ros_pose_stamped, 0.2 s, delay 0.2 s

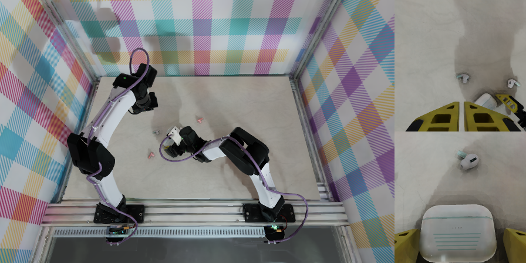R 326 109 13, 44 70 -56, 84 -54 -1, 69. L 392 196 208, 36 9 -93, 23 -97 -1, 3. Camera -150 -24 942, 50 1 -87, 0 -100 -1
right_pose: {position: {x: 0.3258, y: 0.1088, z: 0.0132}, orientation: {x: -0.776, y: -0.422, z: -0.409, w: 0.230}}
right_gripper: {position: 0.0693}
left_pose: {position: {x: 0.3925, y: 0.1957, z: 0.2079}, orientation: {x: -0.976, y: -0.111, z: -0.187, w: 0.026}}
left_gripper: {position: 0.0030}

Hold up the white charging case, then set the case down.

right_pose: {position: {x: 0.3253, y: 0.1113, z: 0.0143}, orientation: {x: -0.772, y: -0.425, z: -0.412, w: 0.232}}
right_gripper: {position: 0.0689}
left_pose: {position: {x: 0.3923, y: 0.1957, z: 0.2076}, orientation: {x: -0.976, y: -0.111, z: -0.186, w: 0.026}}
left_gripper: {position: 0.0024}
